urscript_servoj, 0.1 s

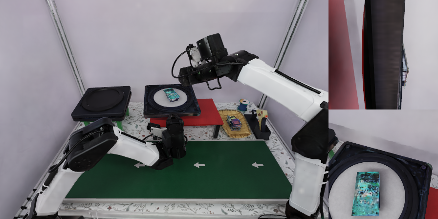R joints 40 108 117 -42 12 8, 429 -85 359, 78 36 -51, 42 -91 -1, 78. L joints -65 131 82 56 -71 -82, 362 -17 199, 100 9 5, -4 -3 100, 21. Camera -200 -4 667, 80 3 -60, 2 -100 -2
servoj([0.6921, 1.8771, 2.0470, -0.7321, 0.2151, 0.1444]) # right
rq_move(29) # right
servoj([-1.1360, 2.2935, 1.4332, 0.9848, -1.2333, -1.4288]) # left
rq_move(195) # left

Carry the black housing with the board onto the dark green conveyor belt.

servoj([0.6784, 1.8644, 2.0722, -0.7360, 0.2095, 0.1270]) # right
servoj([-1.1340, 2.2540, 1.4498, 0.9835, -1.2242, -1.4490]) # left
rq_move(255) # left
